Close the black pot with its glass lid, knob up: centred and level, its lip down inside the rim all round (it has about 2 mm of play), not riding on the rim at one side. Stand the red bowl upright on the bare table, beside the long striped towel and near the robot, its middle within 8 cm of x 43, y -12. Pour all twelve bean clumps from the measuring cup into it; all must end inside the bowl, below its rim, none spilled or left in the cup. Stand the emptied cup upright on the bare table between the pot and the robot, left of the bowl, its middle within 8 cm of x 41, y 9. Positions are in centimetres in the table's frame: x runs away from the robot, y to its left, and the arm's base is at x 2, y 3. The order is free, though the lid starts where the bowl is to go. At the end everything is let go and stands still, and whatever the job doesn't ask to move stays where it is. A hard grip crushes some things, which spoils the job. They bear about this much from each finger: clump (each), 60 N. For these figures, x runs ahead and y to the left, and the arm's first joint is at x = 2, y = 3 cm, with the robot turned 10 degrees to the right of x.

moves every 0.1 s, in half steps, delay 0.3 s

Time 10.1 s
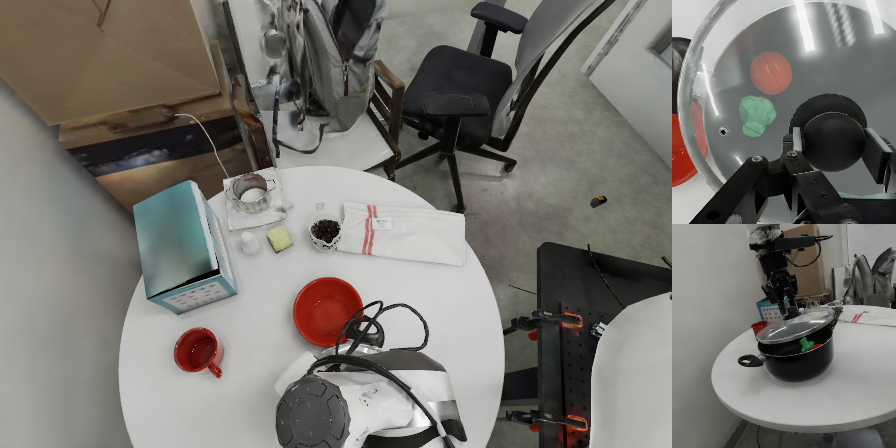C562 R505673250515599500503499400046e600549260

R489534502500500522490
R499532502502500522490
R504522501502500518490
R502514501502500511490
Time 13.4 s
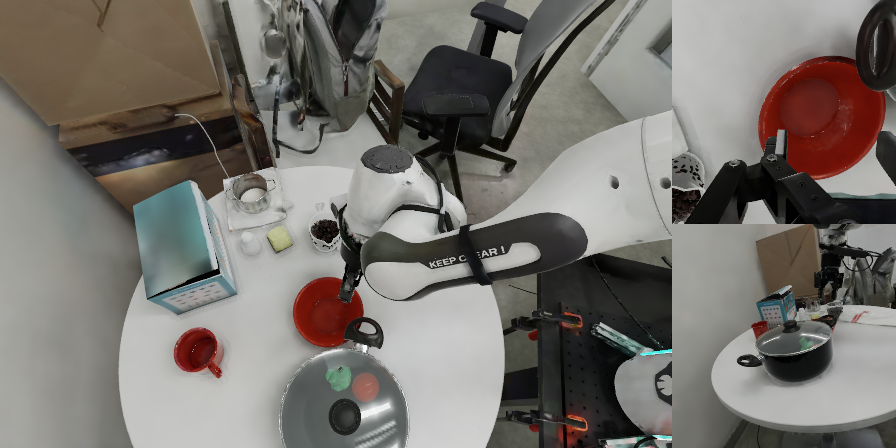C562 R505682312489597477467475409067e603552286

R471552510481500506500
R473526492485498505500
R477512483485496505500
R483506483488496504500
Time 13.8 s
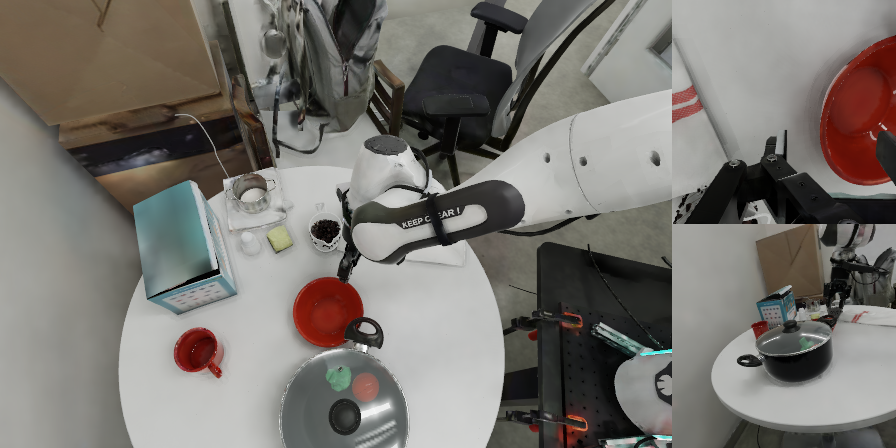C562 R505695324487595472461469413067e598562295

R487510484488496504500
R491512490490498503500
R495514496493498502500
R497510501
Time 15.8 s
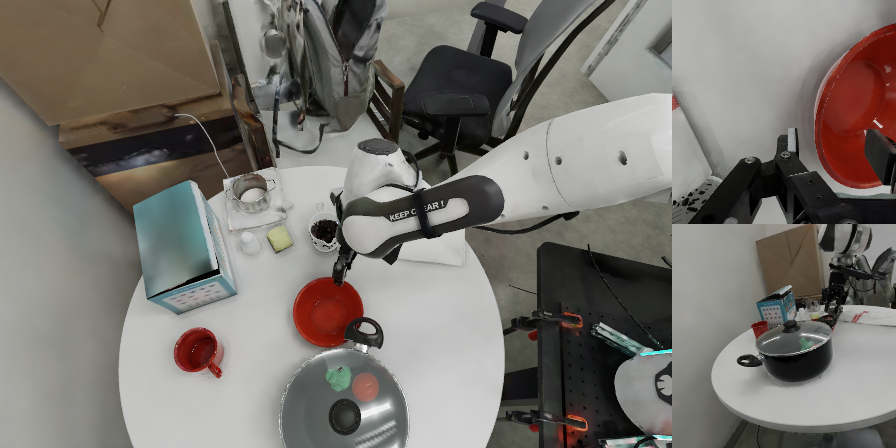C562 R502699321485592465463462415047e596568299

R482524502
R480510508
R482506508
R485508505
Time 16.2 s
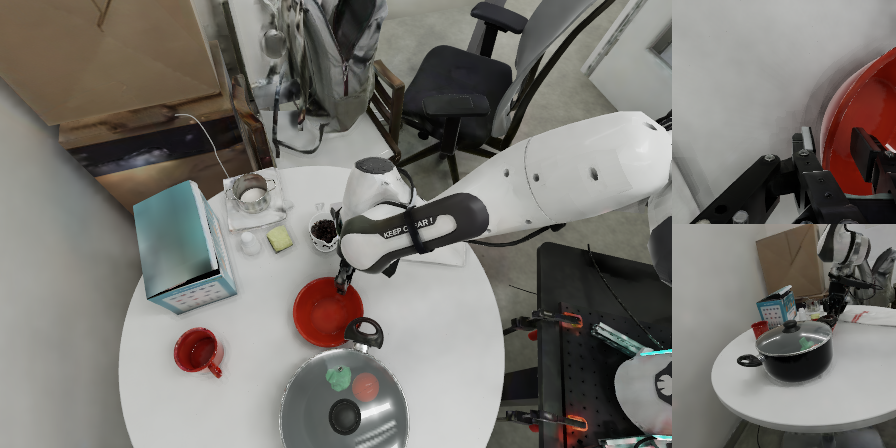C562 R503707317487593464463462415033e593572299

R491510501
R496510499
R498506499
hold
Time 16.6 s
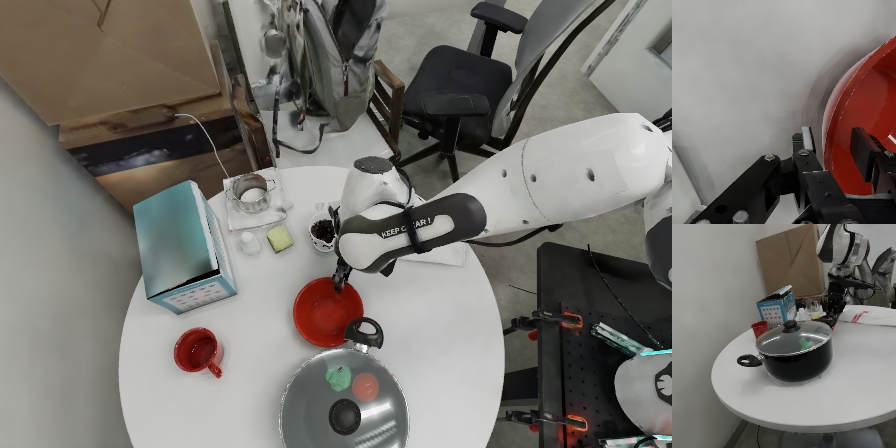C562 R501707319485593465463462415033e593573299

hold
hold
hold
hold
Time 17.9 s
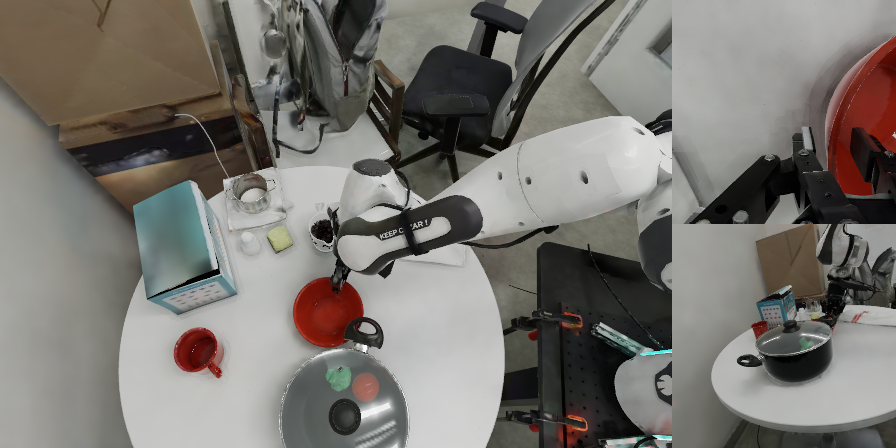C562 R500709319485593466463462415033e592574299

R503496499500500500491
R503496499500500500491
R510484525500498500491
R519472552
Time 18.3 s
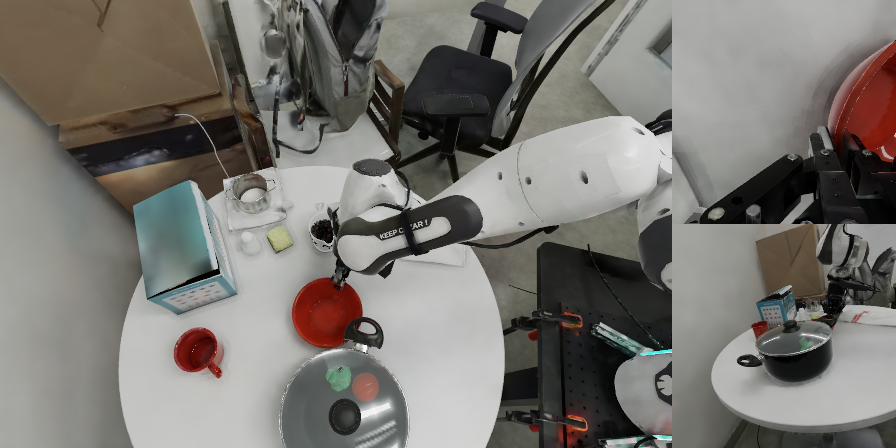C562 R500709319485593466463462415010e592574299

R560468574500482500491
R601466585498464499491
R643472575498446499491
R670480559499436497491
R682482515501430498491
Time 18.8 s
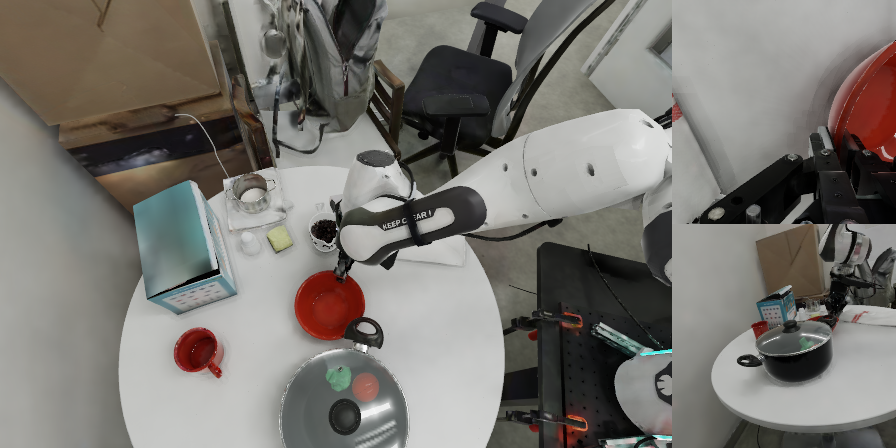C562 R503706324485593466465463414009e594573301

R683482474501426498491
R671484431501426498491
R659484406500428500491
R627504424500442500491
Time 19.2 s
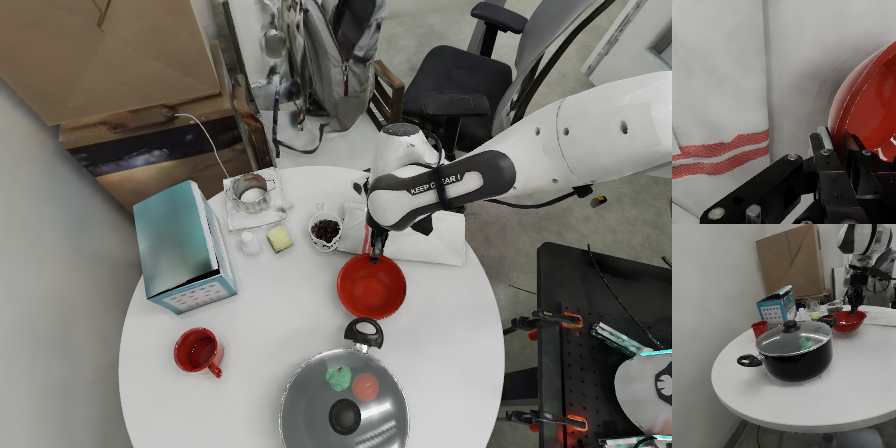C562 R521705334494593463486462408009e601568306

R597526451502458501491
R562524483503474503491
R535518498503484503491
R516506508503490503491
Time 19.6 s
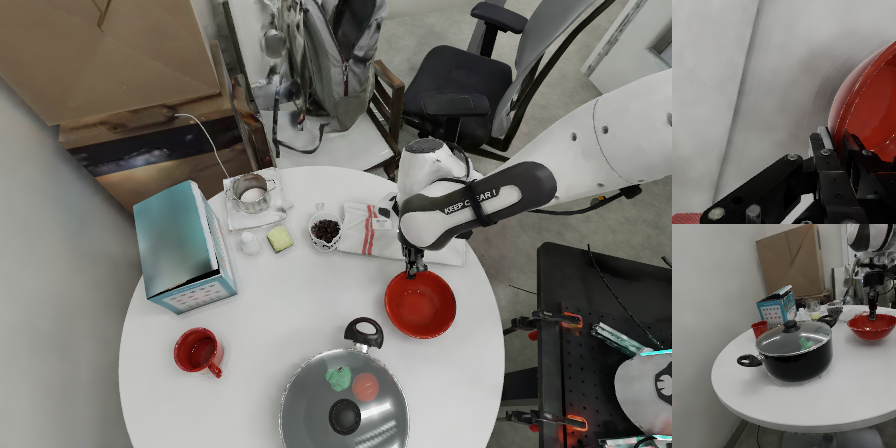C562 R545705323508592462517461410009e607559303

R507500511503492503491
R504498512503492503491
R505498510503492503491
R504498508501494503491
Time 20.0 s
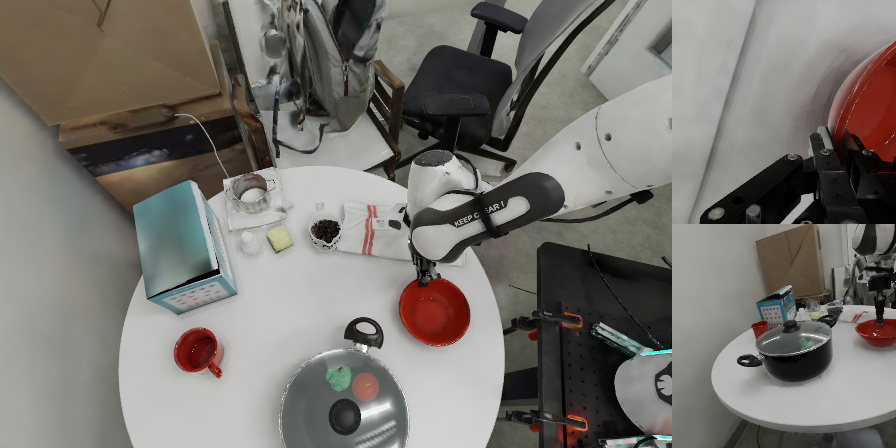C562 R550708320510592462522461411009e608558303

R503498503
R502498501
hold
hold
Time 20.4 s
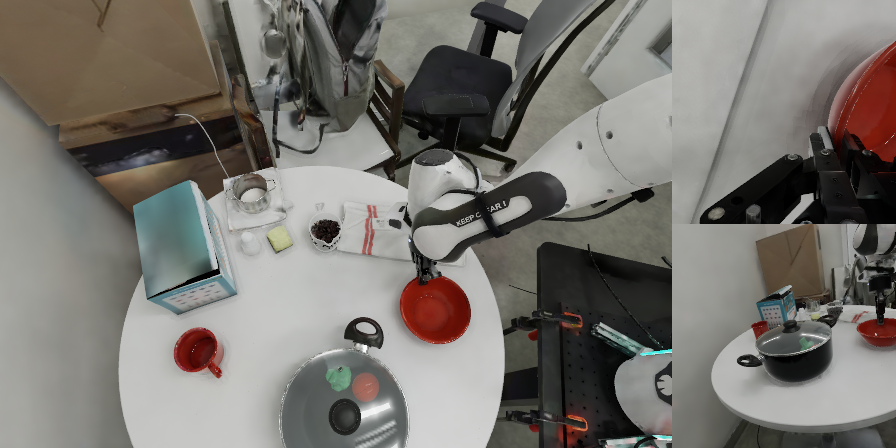C562 R550708322510593463525462411009e609558303

hold
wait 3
R500500500500500500540
R500500500500500500540
R498470510500500500540
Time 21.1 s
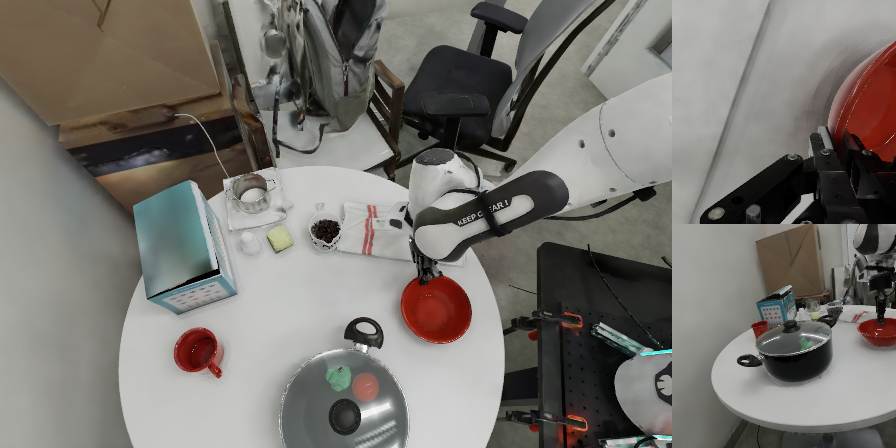C562 R551708322510593463526462411009e609557303

R495442519500500500540
R475414538505510504531
R457396552508520507521
R428412563513538516512
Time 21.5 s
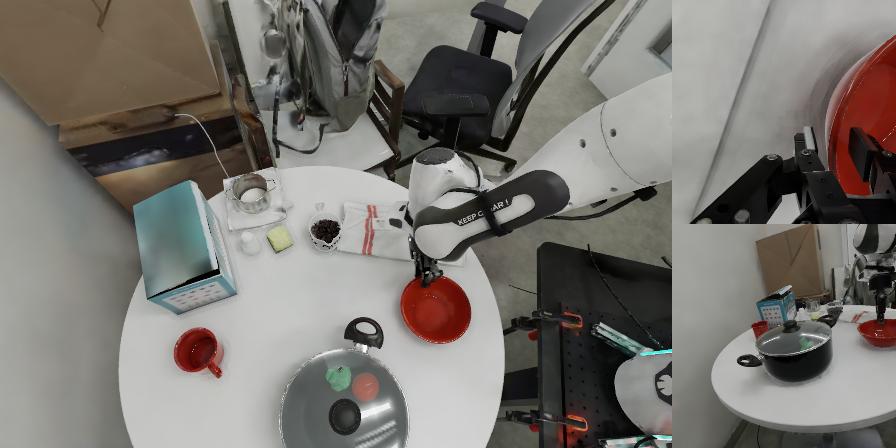C562 R550707322510593464526462411031e609557303

R405434567516552521500
R387460567518560526500
R380480568519564529500
R376488569521564529500
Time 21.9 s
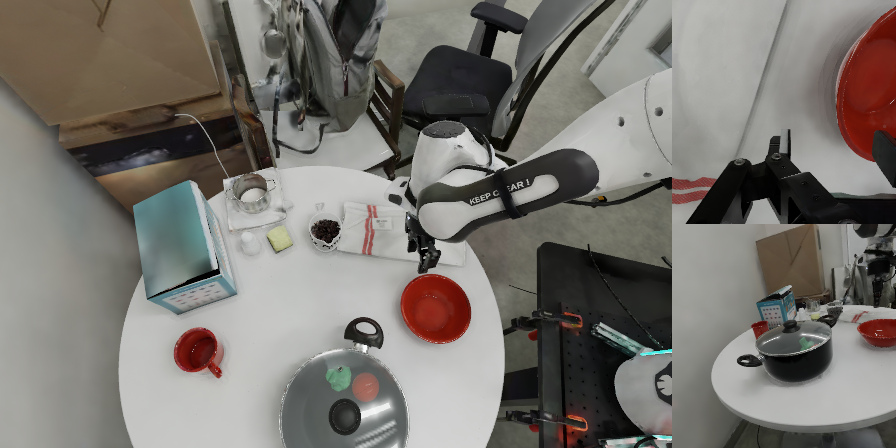C562 R543694331501595470520471406062e614551300

R372492568521564529500
R368496568520566531500
R365498571520566531500
R365502576520566531500
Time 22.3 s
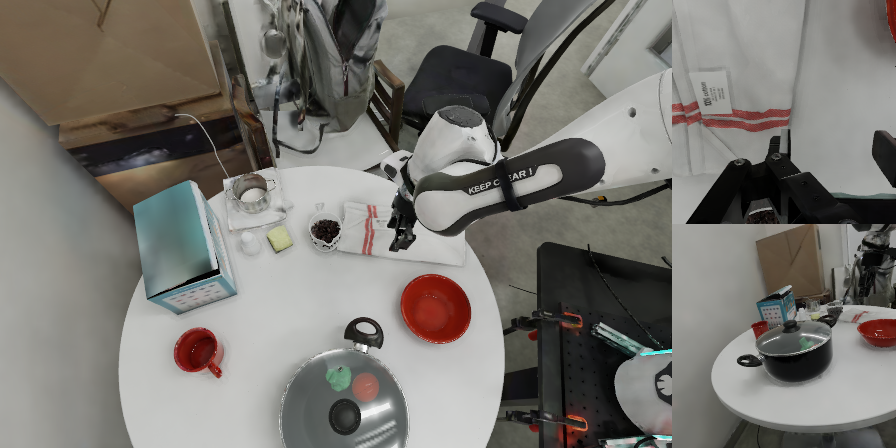C562 R530688341482597483498482402062e614550298

R368506579520566531500
R384530570516556525500
R401552559513546522500
R431554542508530514500
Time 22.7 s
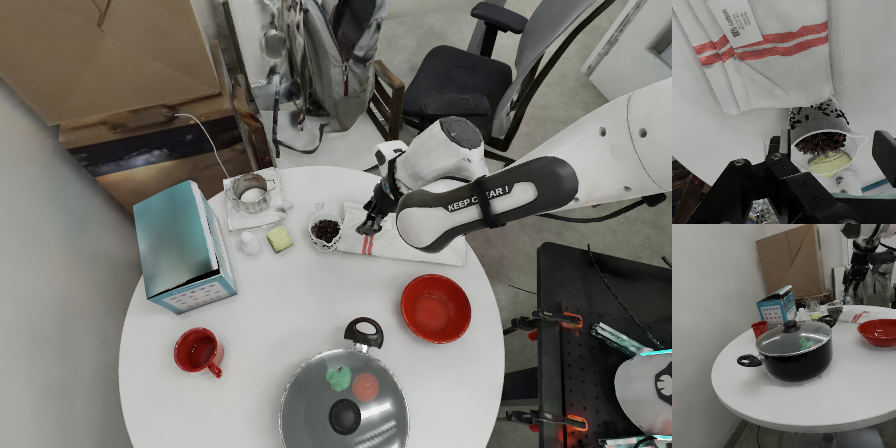C562 R511683352462592507466493406062e608554297

R456548533504518508500
R472534524501510503500
R480522518499508502500
R482516513499506502500
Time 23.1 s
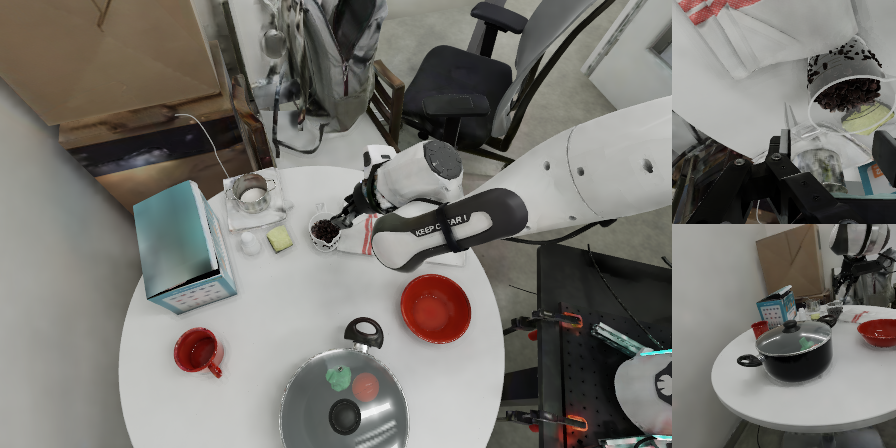C562 R500684358456587521449496414062e599561295

R485516507497506501500
R486518503
R491518501
R496512500
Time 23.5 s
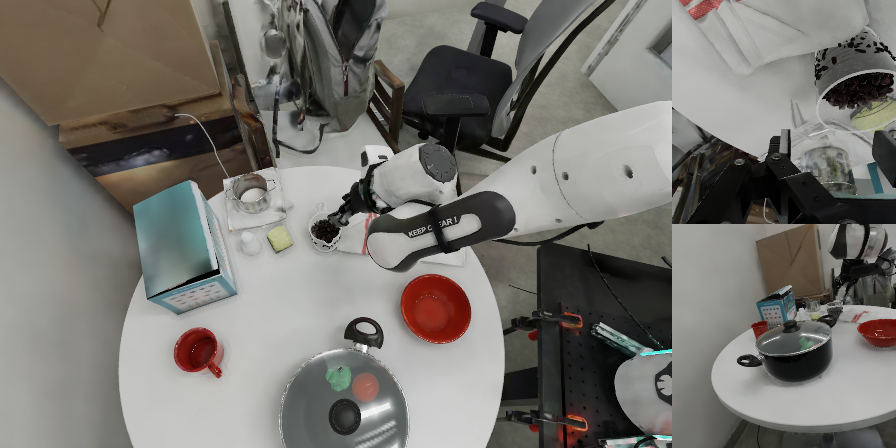C562 R498686360455586524447496416062e597564295

R497506501
hold
R503496499
R503496497
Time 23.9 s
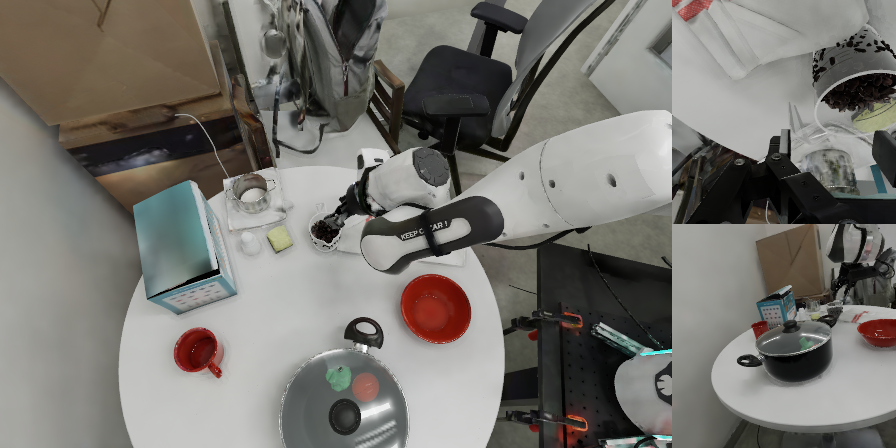C562 R496689360456586524445495416062e595566295

R506496496
R506496496
R505496498
R505496498
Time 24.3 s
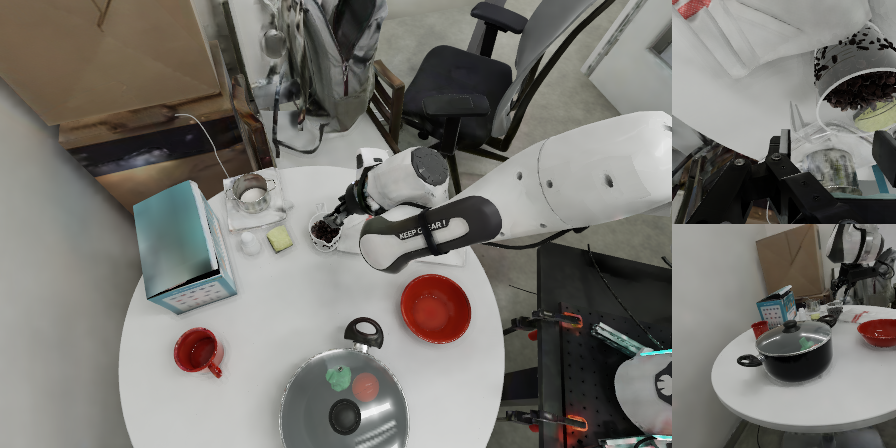C562 R496689361456586524445495417062e595567295

R505496498
R505496498
R502516501500500500466
R500538504500500500466
R499558508500500500470
R496576511500500500480
R491564514502498501491
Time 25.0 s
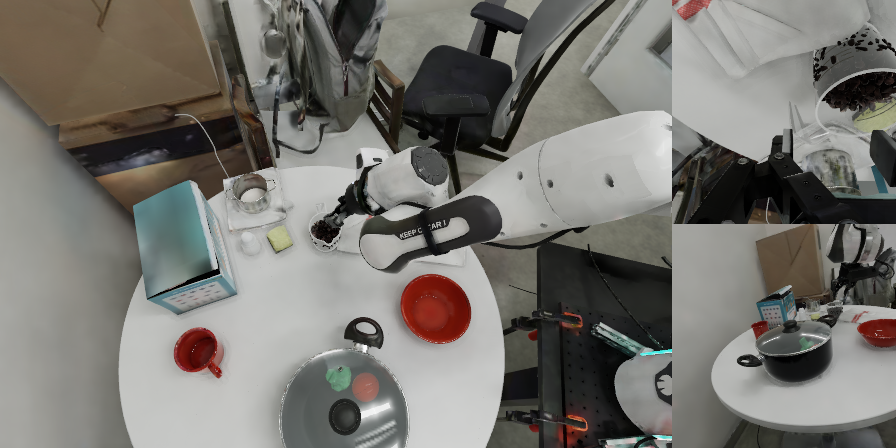C562 R496689361456586524445495417054e595567296

R484544515
R482524515505498504500
R480512514507498505500
R482508513507498505500
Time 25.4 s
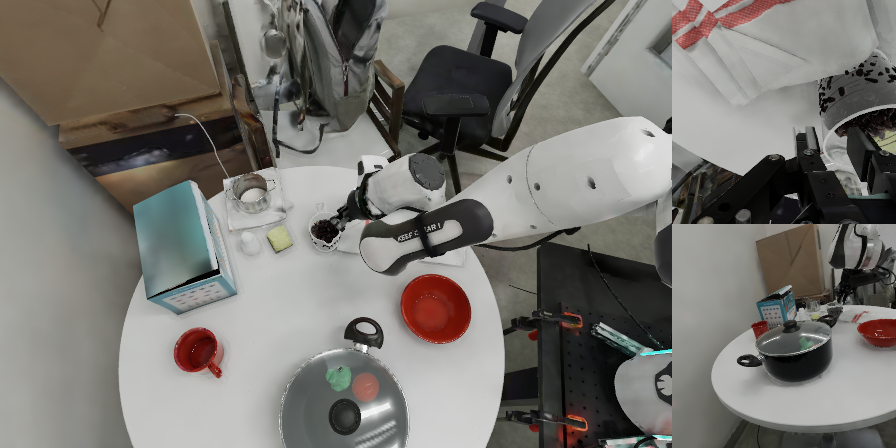C562 R498697360458588522444494417028e594570297

R485508511507498505500
R488510508505496504500
R493510506
R496508505
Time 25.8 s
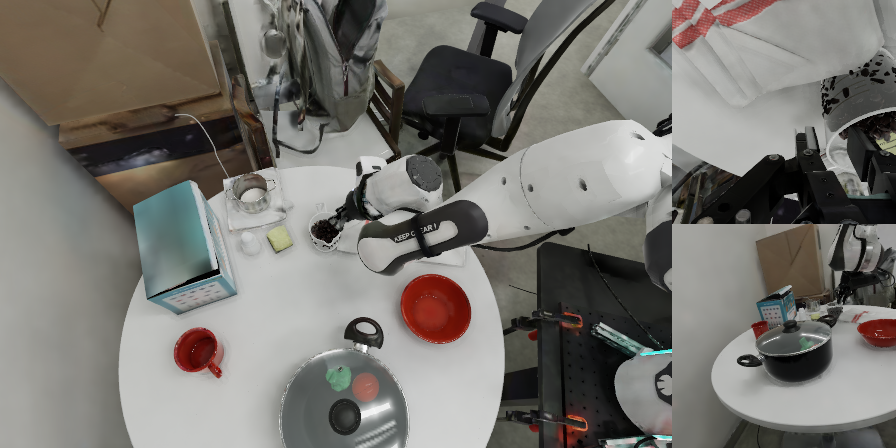C562 R497698361457588522444494417028e593572298

R499502504
hold
R499496497
R500496496
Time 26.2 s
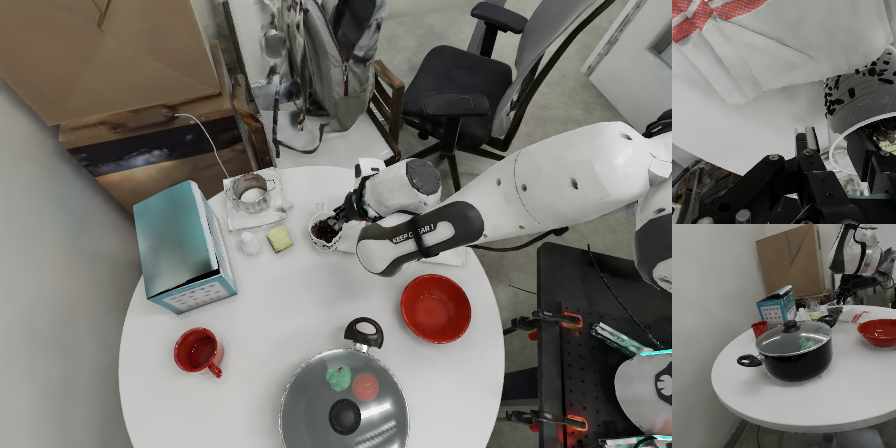C562 R496699362456586524445495416028e593574300

R501498496
R503498497
R505498498
R505498498
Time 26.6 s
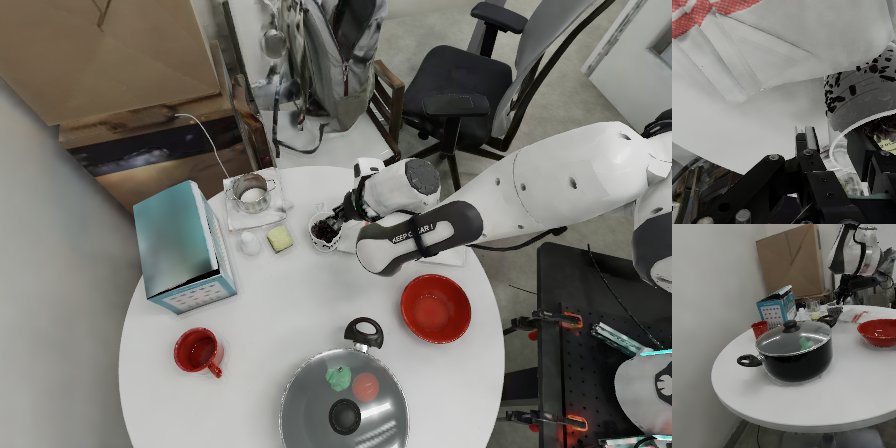C562 R495699362455586524446495416028e593574300

R505498498
R505498498
R505498498501500498471
R505498498501500498472
R505496498501500498475
R505496498501500498486
R505496498501500498495
R503496497
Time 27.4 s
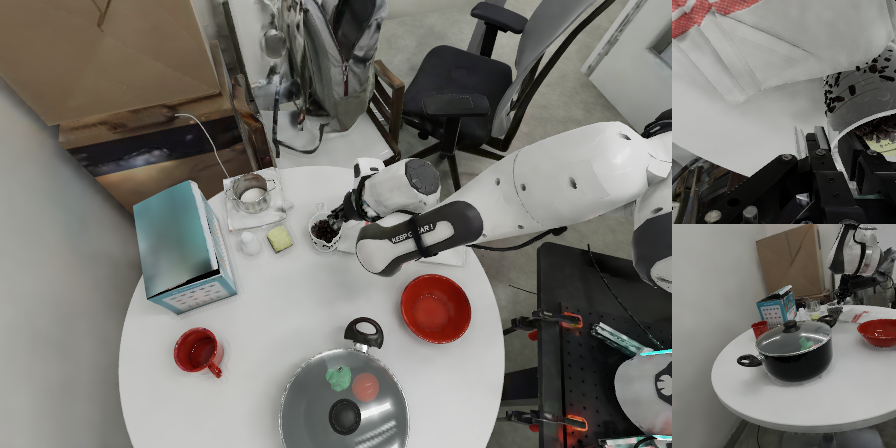C562 R495699362455586524446495416010e593574300

R508464495
R512434492
R516394485
R523366479
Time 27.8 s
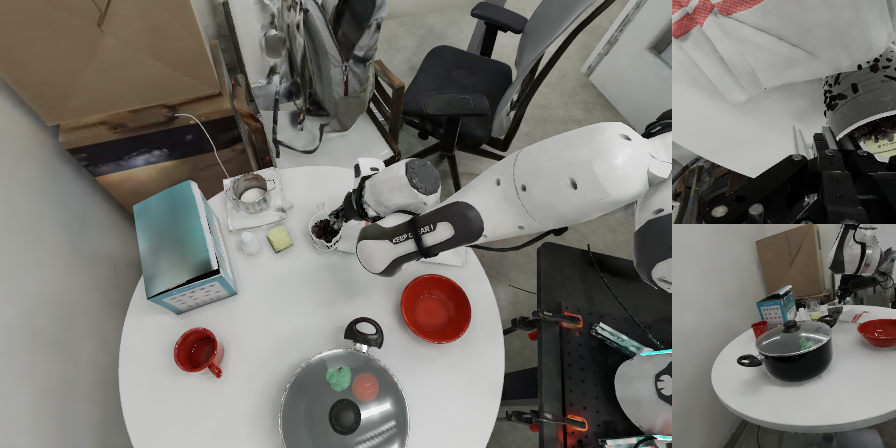C562 R496699362456586524446495416005e592574299

R544358463492506493496
R565360447489510483496
R595394422486516469496
R618426401484520458496
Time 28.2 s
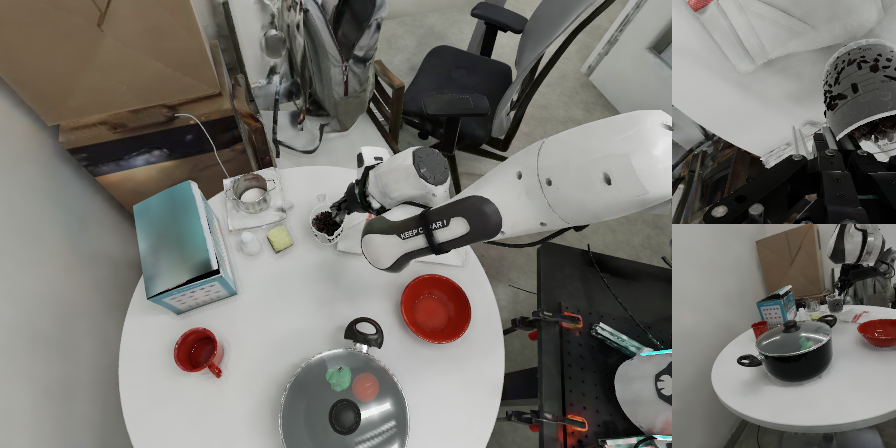C562 R497686362456586526447497415005e596565294

R636462388483524449496
R643486385482526444496
R645498387483528442496
R640498394485528443496
